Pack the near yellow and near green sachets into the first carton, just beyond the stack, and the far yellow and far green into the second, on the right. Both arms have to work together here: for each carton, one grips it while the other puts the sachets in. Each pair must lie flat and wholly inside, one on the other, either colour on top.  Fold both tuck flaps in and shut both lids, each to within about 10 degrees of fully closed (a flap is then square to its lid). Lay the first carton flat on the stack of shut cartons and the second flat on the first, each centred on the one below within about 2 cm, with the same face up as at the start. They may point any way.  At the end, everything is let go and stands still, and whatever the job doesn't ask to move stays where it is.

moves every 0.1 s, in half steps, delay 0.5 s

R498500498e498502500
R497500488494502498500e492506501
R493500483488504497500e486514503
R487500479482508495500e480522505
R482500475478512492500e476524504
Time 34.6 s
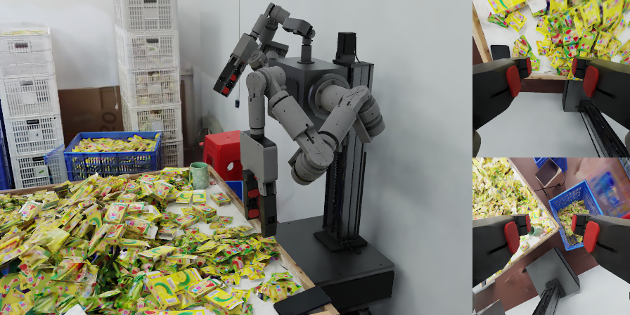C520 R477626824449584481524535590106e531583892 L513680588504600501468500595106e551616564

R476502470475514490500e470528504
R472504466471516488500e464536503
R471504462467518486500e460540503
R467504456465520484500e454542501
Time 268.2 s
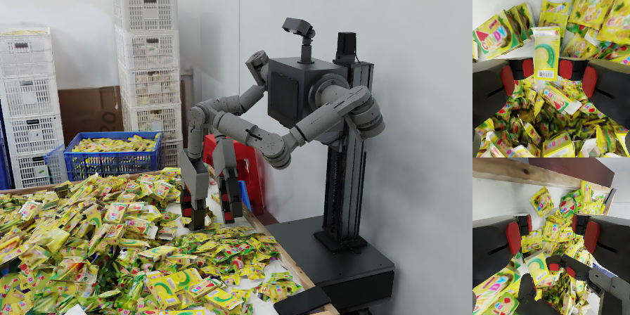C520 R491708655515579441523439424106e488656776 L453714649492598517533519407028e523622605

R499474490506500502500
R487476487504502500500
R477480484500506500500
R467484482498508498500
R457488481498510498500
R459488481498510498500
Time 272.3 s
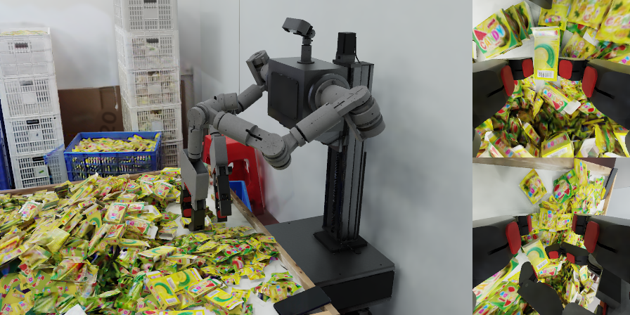C520 R482704650510579440513439422106e486651772 L453714648492598517533518407028e523622604

R500508500
R500508500
R500508500
R506506502
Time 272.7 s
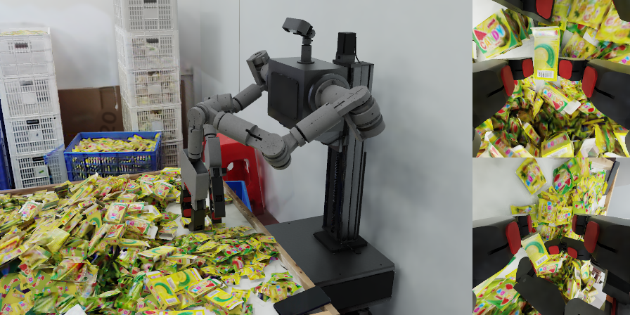C520 R477705649510579440512439422106e484649772 L453714648492598517533518407028e523622604

R512502503
R514504505
R512500505
R514500507
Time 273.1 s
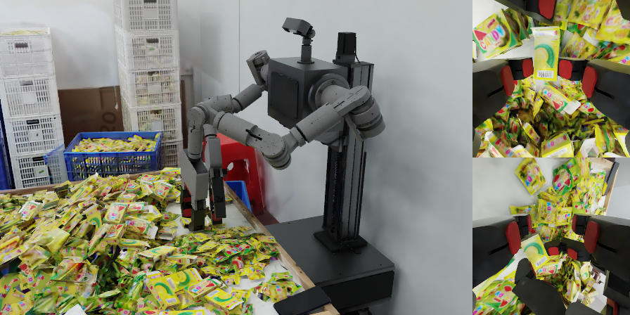C520 R478706648510579439513439422106e485650772 L453714648492598517533518407029e523622604

R514502507
R514504507
R511504509
R511502509
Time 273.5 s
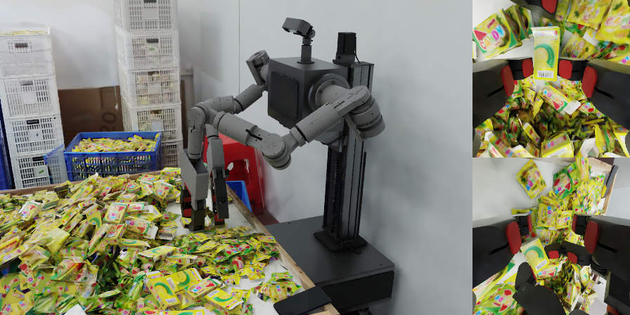C520 R481706649511578439513438423106e486652773 L453714648492598517533518407029e523622604

R513504509
R515504513
R513502517
R513500517
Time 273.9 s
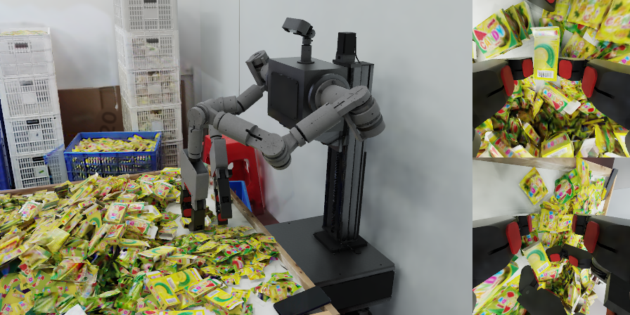C520 R484707650511578439513438423106e487653774 L453714648492598517533518407029e523622604

R515500519
R515502519e493506516
R513502517e491504515
R507500511 L500500500500500502509
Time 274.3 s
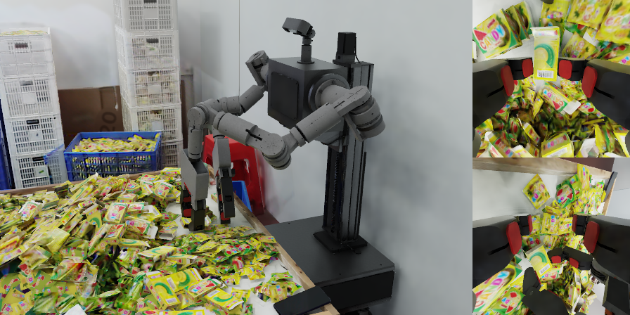C520 R486707652510578439514438423106e488656776 L453714648492598517533518407029e523622604

hold
hold
hold
hold
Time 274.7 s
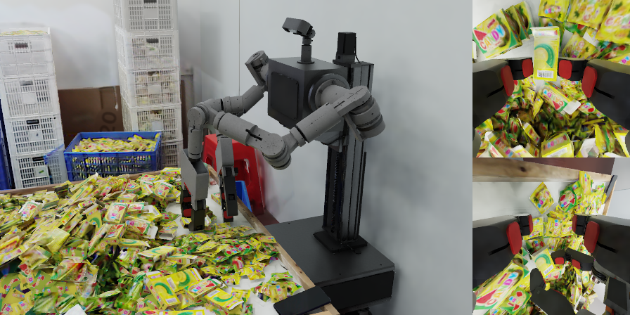C520 R489707656510578439513438423106e489658779 L453714648492598517533518407029e523622604

hold
R500486500
R500472498
R485478489499508492500
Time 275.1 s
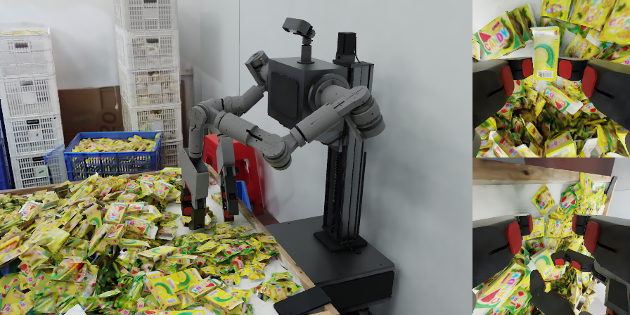C520 R489707657510578439513438423106e488658780 L453713650492598518532519407029e523623604

R467488480495516486500
R464492475493520483500
R462490473493520483500
R464492475493518483500
R461490477493518485500
